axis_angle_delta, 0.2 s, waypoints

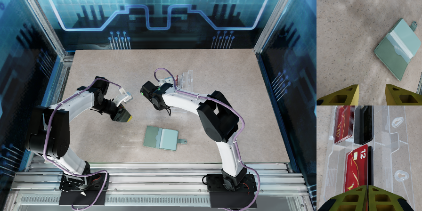R 374 -94 94, 59 -46 -66, -6 -84 54, 1. L 271 134 92, 0 -69 -73, -75 -48 46, 29. Camera -169 -12 933, 51 1 -86, 1 -100 -1

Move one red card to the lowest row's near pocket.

right position: 0.6 0.8 -1.4; rotation: 0.80 -0.60 0.00 2.1; gripper: 0.0
left position: 0.0 0.0 0.0; gripper: 2.8
